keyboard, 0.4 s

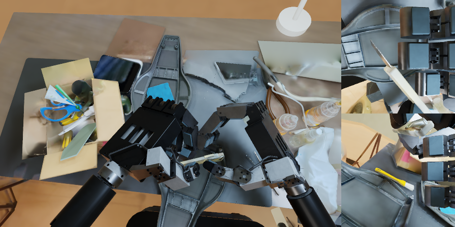R 35 451 61, -84 46 -29, 11 -38 -92, 36, tips -112 -66 130, -105 -107 131, -81 -125 130, -58 -145 123. L 9 470 47, 40 79 -46, -3 52 86, 0, tips -114 76 121, -92 90 113, -55 89 104, -33 106 97. Camera 613, -8 95 32, 100 8 0

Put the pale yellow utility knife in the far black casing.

R> d3 r1 x2 middle 1 1 0 ring 1 1 0 L> a1 f1
